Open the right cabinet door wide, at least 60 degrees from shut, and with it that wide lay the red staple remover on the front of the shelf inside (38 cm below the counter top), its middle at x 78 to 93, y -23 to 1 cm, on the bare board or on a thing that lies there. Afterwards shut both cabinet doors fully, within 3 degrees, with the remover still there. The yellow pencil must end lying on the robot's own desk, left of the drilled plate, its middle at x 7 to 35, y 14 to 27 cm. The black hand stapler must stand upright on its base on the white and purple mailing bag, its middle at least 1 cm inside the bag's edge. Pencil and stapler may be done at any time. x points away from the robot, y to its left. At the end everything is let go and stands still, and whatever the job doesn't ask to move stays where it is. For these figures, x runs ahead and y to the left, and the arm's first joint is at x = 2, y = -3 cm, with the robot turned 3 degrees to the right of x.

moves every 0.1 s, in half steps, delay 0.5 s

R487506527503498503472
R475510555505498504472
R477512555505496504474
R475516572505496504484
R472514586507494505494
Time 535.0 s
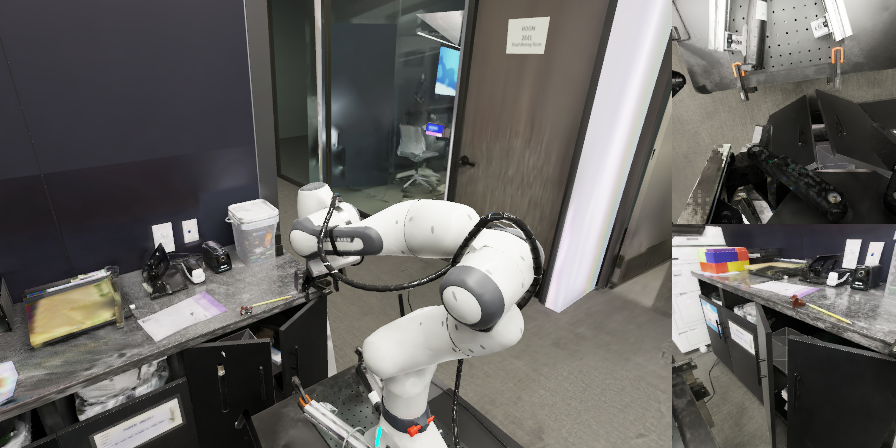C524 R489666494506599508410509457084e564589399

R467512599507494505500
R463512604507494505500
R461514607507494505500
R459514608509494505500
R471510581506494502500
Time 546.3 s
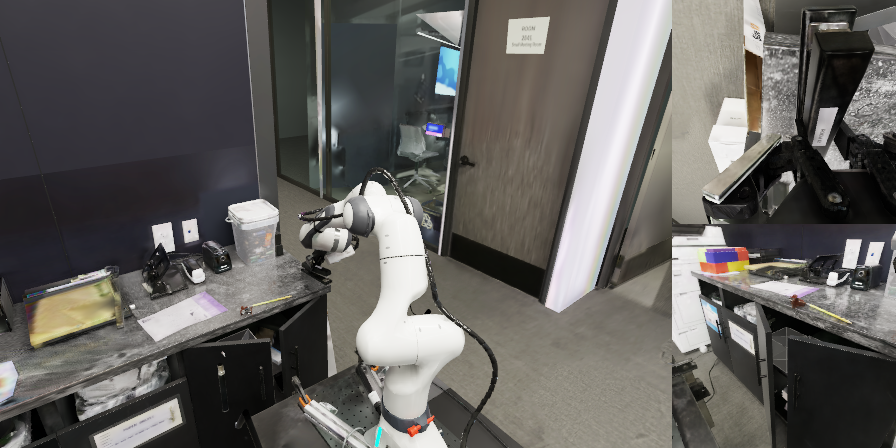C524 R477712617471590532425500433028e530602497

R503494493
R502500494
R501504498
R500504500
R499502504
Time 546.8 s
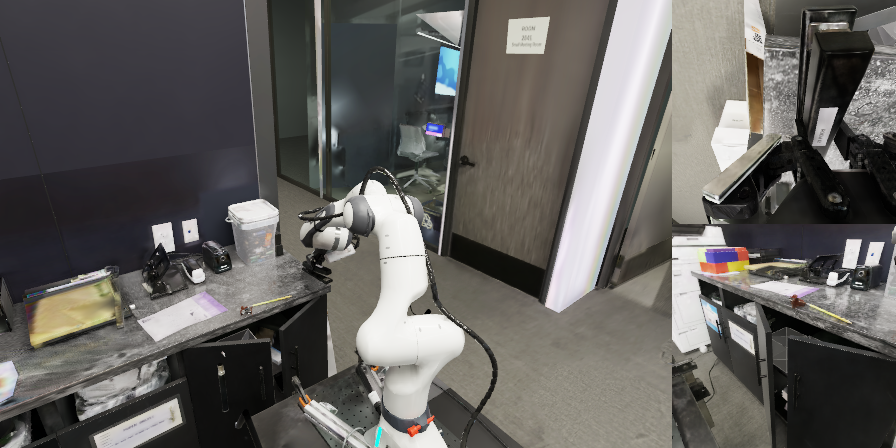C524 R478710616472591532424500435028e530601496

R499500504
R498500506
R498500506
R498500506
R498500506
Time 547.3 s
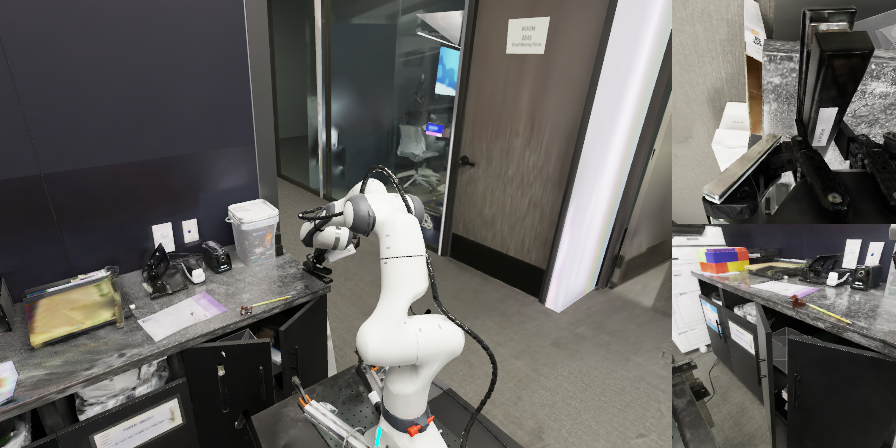C524 R478710615473591532424500435028e529600495

R498500506
R498500506
R498500506
R498500506
R498500506
R498500506
R470500495
R442502484
R436502482
R423502477502498501490
R421502476
R419502476
R436502482
R434504483
R431504484500500500490
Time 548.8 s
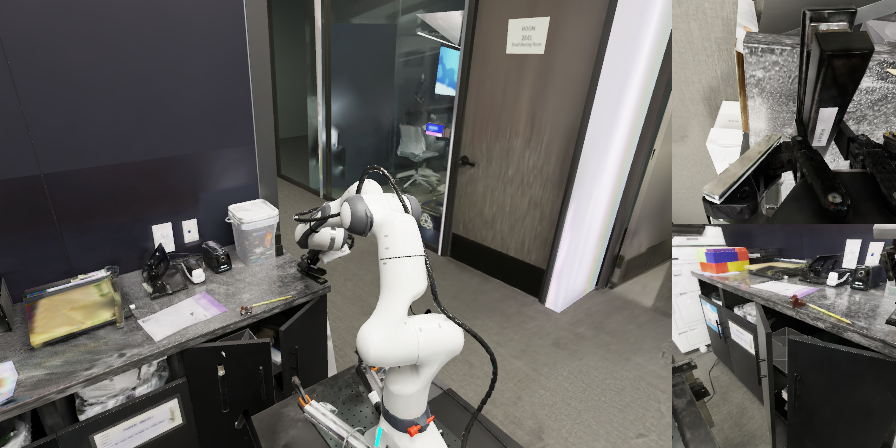C524 R469710612472591531425500434028e527600495

R422504481
R435504486
R431506484
R429508484
R421508483500500500490
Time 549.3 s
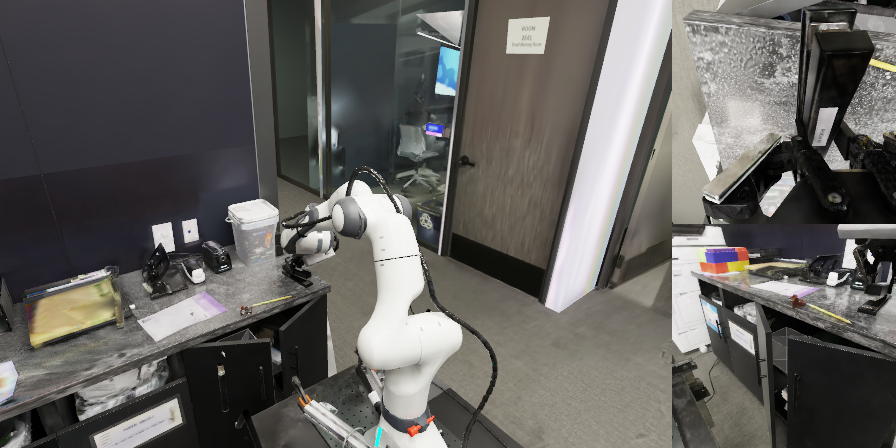C524 R455709607472591531426500433028e521601493

R433508485
R429508484
R428508486
R419508482
R435510486
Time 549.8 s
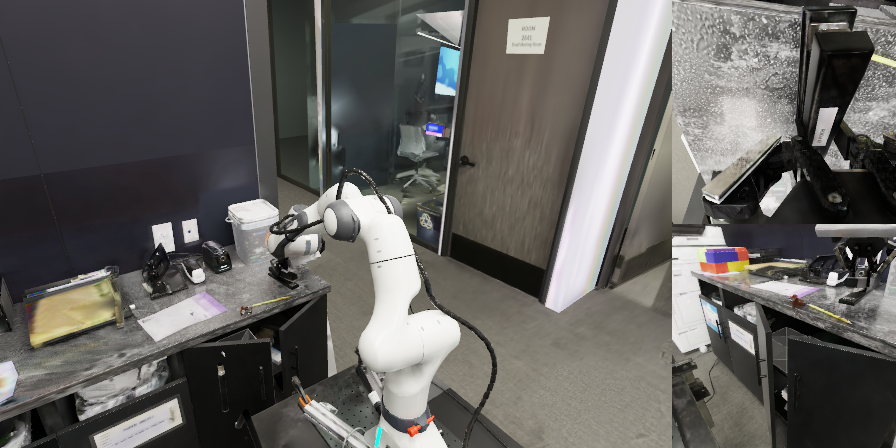C524 R441709602472591531426500432028e515602492

R432510483498500499490
R430510482
R422510481
R435510484497500497490
R430510482
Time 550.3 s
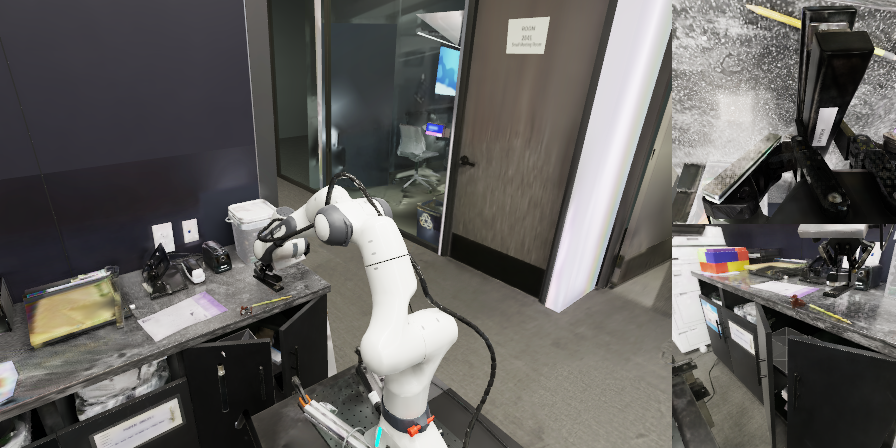C524 R426708597470590532427500432028e509604490

R427510483497498497490
R419510482
R435512486
R431512484
R427514485
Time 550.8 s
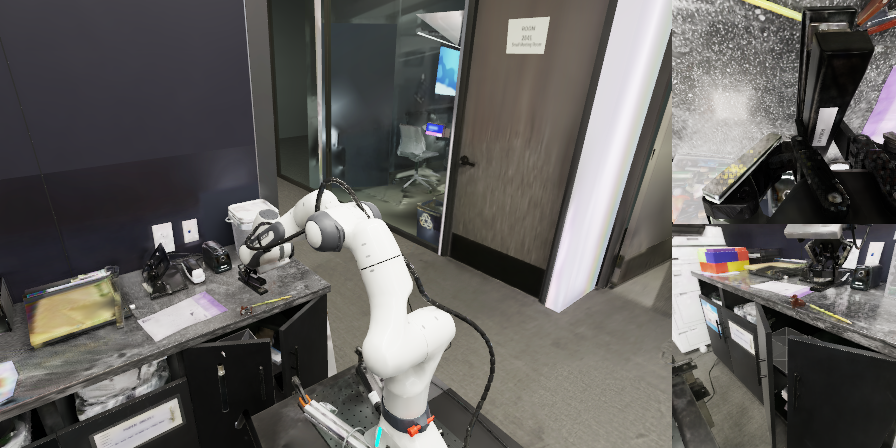C524 R411708592470590531428500431028e502608489

R419512482
R432512487
R428512486499500497490
R426514487
R418512484499498497490
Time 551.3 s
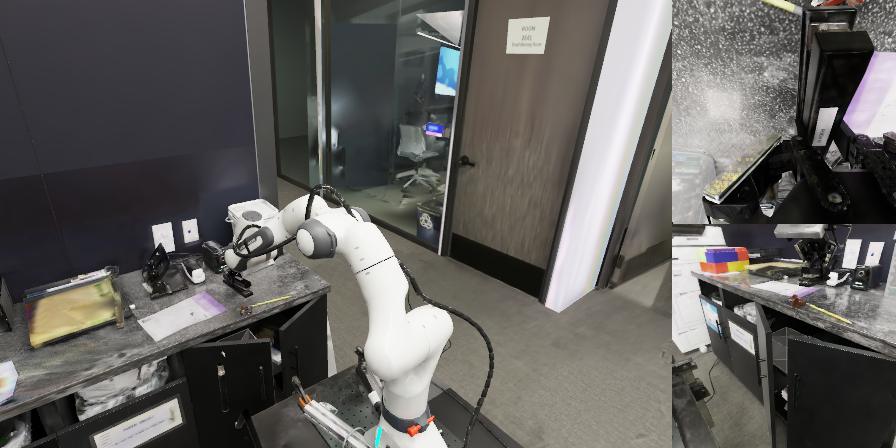C524 R398708587469590531429500430028e496612488

R432514487
R428514488
R426516487
R416514485
R433514490
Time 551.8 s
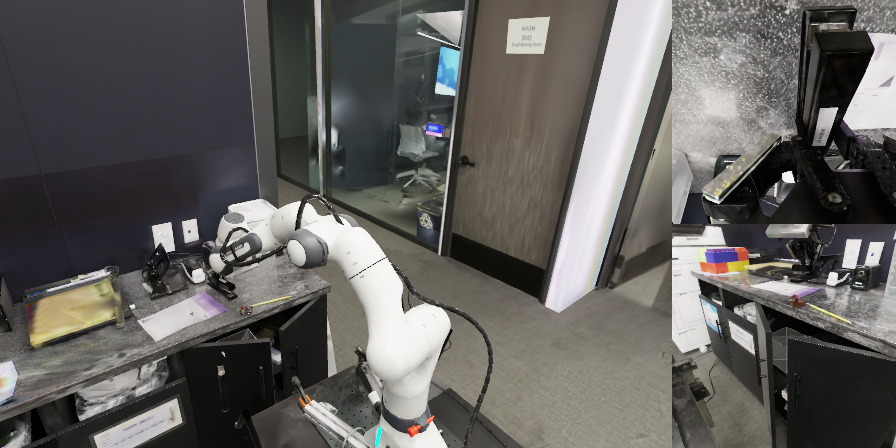C524 R384708582469590531429500429028e489618487

R438522494
R444532496499500497490
R456548503
R467564507
R482568508
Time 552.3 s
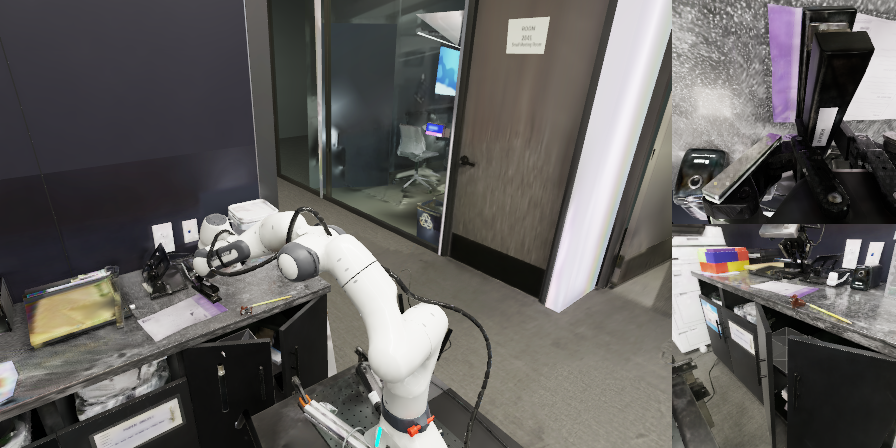C524 R369707577469590530430499428028e483627486

R492566510
R499554508
R500542504
R501536503
R502532501
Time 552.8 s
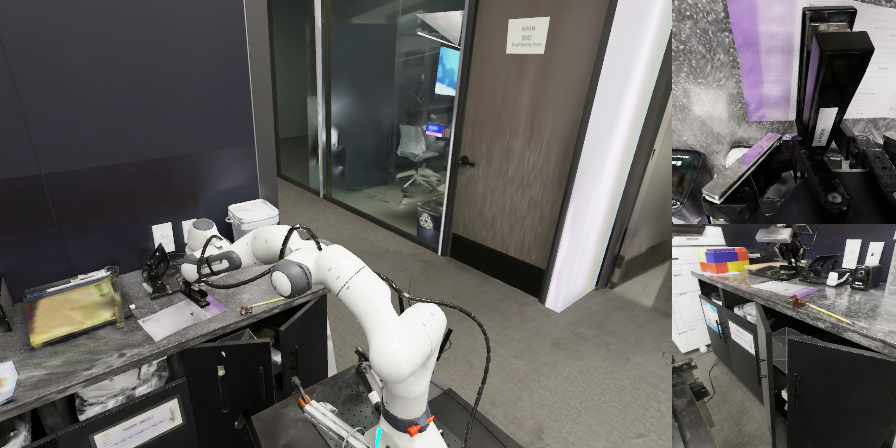C524 R362713575469590529431499428028e478637486

R501526503
R501520503
R503516503502502501532
R503514503502502501532
R503514503500500500532
